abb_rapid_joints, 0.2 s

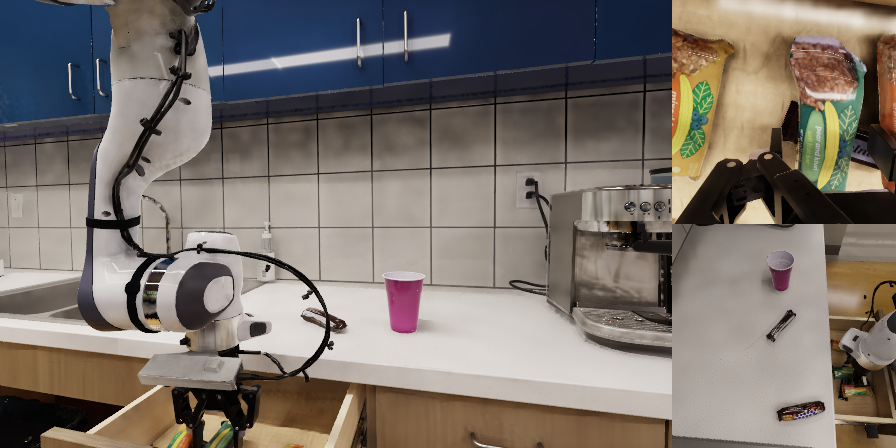R joints 7 31 -1 -145 4 176 -6, 427 37 70, 0 0 -100, -10 100 0, 64. Camera -44 -259 444, 98 20 -3, 20 -98 -1
MoveAbsJ [6.5,31.0,-0.7,-145.4,4.4,176.2,-6.3], vmax, fine, tool0;
g_MoveTo 64.2;

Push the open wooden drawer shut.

MoveAbsJ [8.0,21.9,-2.2,-148.6,3.9,170.3,-5.7], vmax, fine, tool0;
g_MoveTo 64.5;
